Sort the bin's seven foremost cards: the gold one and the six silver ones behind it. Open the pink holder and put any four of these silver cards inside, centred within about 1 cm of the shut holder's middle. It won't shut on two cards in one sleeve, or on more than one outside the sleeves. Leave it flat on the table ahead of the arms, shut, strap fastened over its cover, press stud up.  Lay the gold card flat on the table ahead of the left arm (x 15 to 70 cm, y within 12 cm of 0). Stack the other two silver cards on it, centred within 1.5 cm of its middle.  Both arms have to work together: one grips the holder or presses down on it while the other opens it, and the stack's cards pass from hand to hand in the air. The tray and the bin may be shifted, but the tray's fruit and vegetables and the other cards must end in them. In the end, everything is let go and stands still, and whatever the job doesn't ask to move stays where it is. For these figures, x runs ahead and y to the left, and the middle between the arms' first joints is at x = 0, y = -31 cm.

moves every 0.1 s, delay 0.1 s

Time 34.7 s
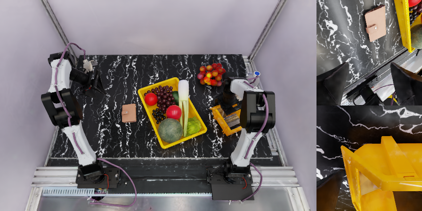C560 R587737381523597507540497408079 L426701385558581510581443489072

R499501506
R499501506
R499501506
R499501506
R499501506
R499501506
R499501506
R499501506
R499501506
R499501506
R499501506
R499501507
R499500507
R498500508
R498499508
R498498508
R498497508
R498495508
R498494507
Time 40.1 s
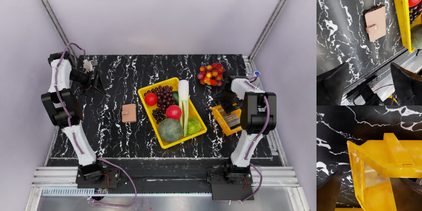C560 R586734382522597510540500408079 L426701385558581510581443489072

R498511495
R495511495
R492511495
R490511495
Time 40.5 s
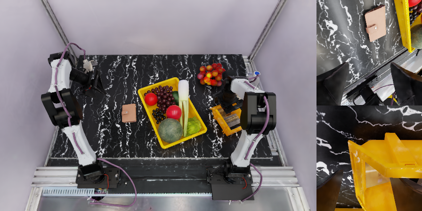C560 R586734383522597511540501408079 L426701385558581510581443489072

R494511495
R498511495
R506511498497502499500
R513511501497501499500
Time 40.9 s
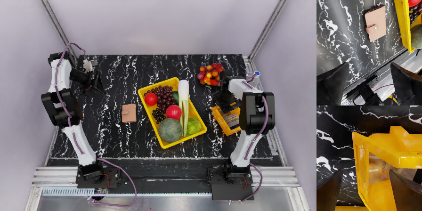C560 R583734383522597511541501409079 L426701385558581510581443489072

R517510504
R520510507
R518512504497500499500
R513515499495500499500
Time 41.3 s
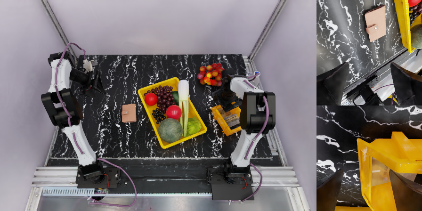C560 R586733386522597513539503408079 L426701385558581510581443489072

R501515493495499499500
R493515492495499500500
R489515490495499500500
R485515488495499500500
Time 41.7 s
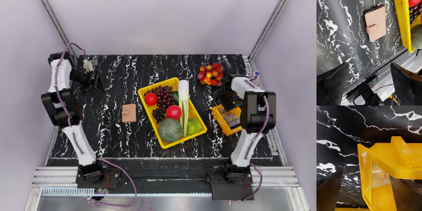C560 R586733386522597513539503408079 L426701385558581510581443489072

R489515488495500499500
R495515487495501499500
R507514490495501499500
R515514493494501499500
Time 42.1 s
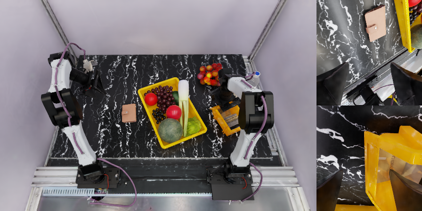C560 R582733386522597514541504409079 L426701385558581510581443489072

R520514496495501499500
R523513499495501499500
R519513499495500499500
R512513499495499499500
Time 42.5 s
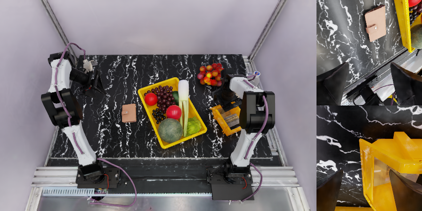C560 R585733386522597513539503408079 L426701385558581510581443489072

R507514497495498499500
R505515495495498499500
R505515496495498499500
R505515496495498499500
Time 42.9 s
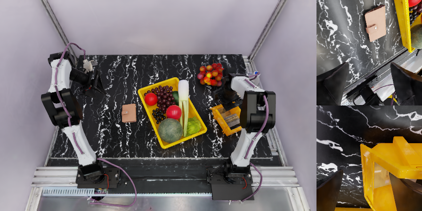C560 R586733387522597513539503408079 L426701385558581510581443489072

R505513496495499500500
R505508498
R505507499
R504506499
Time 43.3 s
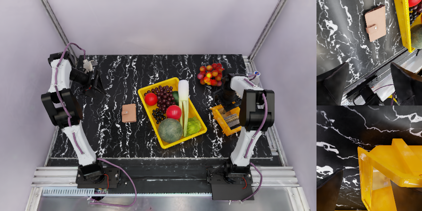C560 R587735386522597509541500409079 L426701385558581510581443489072

R503506499
R503506499
R503506499
R503506499
R503506499
R503506499
R503506499
R503506499
R503506499
R502503498
R500500496499501499500
R499498495498501499500
R499497492497501498500
R500499489495501497500
R502501485493501497500
R503502484494501497500
R503501485495501497500
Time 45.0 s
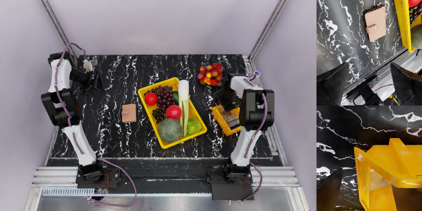C560 R587736384522597506540497409079 L426701385558581510581443489072

R504500486497501497500
R505500484498501497500
R506500481498501497500
R507499480498500497500
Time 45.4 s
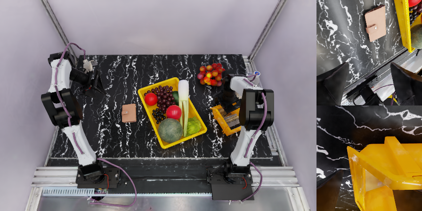C560 R587737382523597504540494409079 L426701385558581510581443489072

R508497481
R509497479
R510496478
R510497476498501497500
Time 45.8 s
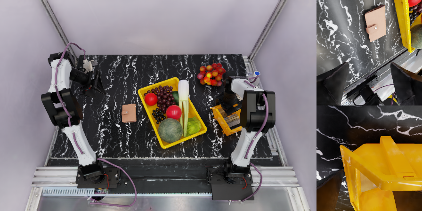C560 R588737381523597506541496409079 L426701385558581510581443489072

R509497474497500498500
R509496474497500498500
R509496473496500498500
R508497472496500498500
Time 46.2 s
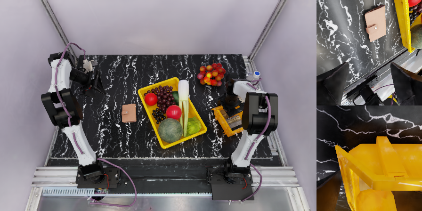C560 R590737378523597506540496408079 L426701385558581510581443489072

R507497472496500498500
R507497472497500498500
R505496476496499498500
R503496479496499498500
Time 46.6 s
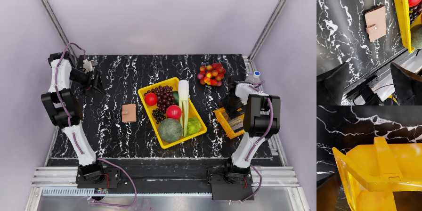C560 R592737375524597506539496408079 L426701385558581510581443489072

R502496482496499498500
R501496483496499498500
R501496483497499498500
R501496483497499498500
R501496484497500498500
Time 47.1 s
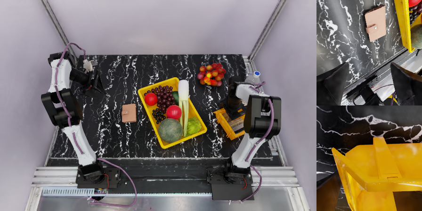C560 R592737373524597506540496408079 L426701385558581510581443489072

R502496490497500498500
R502497495
R501498498
R501498499
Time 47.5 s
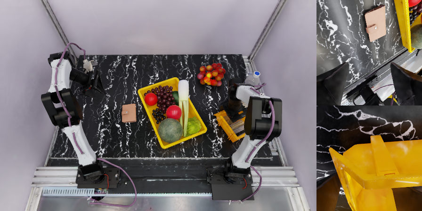C560 R593737370525597503540493409079 L426701385558581510581443489072

R500498501
R500498502
R500498503
R499498503
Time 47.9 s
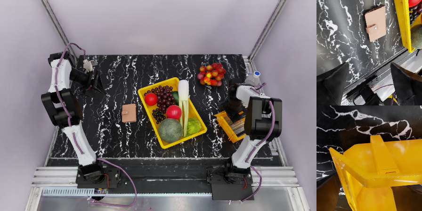C560 R593736369525597502540491409079 L426701385558581510581443489072

R499498503
R499499503
R499499503
R499499503
R498497504502498500500
R497495504502495500500
R497491504502495501500
R498487504503496501500
R498485504503497501500
R498483505504498502500
R498483505504498502500
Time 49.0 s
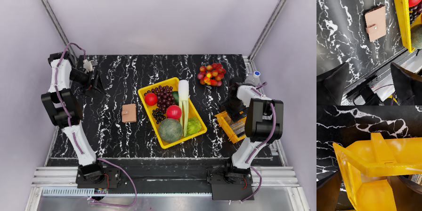C560 R593734369526597503542492410079 L426701385558581510581443489072

R498484505504498502500
R497488506503498502500
R497493506503498502500
R497496507503498502500
